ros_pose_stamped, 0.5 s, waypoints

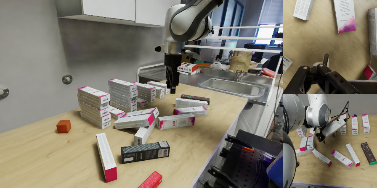R 474 -28 134, -2 -1 -100, -70 72 1, 75. Camera 135 569 365, 62 -70 -35, -75 -66 2
pose: {position: {x: 0.4742, y: -0.0285, z: 0.1340}, orientation: {x: 0.376, y: -0.926, z: 0.000, w: 0.012}}
gripper: {position: 0.0749}

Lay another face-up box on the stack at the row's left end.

pose: {position: {x: 0.4002, y: -0.1040, z: 0.0756}, orientation: {x: 0.464, y: -0.886, z: 0.000, w: 0.002}}
gripper: {position: 0.0754}
